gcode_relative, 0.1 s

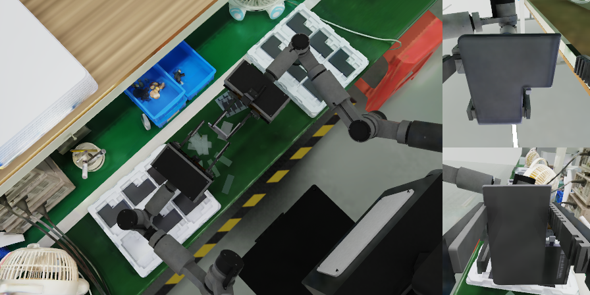R 468 10 271, -6 99 -12, 100 7 6, 43. L 485 26 219, 7 -96 25, 99 9 7, 86. Camera 268 208 1187, 18 -17 -97, -70 -72 0

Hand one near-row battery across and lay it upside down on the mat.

T1 G91 G1 X0.0 Y0.0 Z0.0 A0.0 B0.0 C0.0 S31.4
T2 G91 G1 X-0.2 Y4.9 Z3.3 A0.0 B0.0 C0.0 S86.2
